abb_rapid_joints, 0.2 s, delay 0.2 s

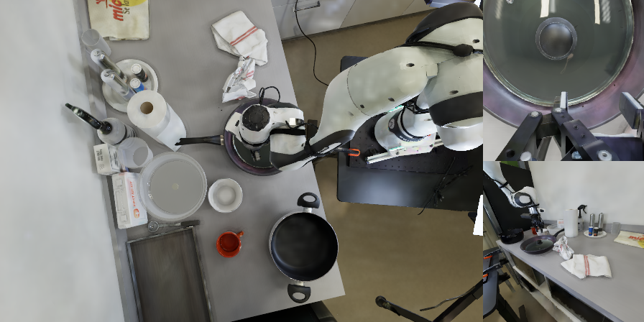R joints 13 21 -2 -129 5 150 -12, 528 109 124, -1 4 -100, -33 94 4, 61. Camera 554 298 1185, 1 -13 -99, -100 -8 0
MoveAbsJ [12.9,21.2,-2.0,-129.1,4.7,150.4,-12.0], vmax, fine, tool0;
g_MoveTo 61.0;

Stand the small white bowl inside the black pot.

MoveAbsJ [12.6,30.3,2.0,-112.9,9.2,142.6,-11.4], vmax, fine, tool0;
g_MoveTo 50.4;
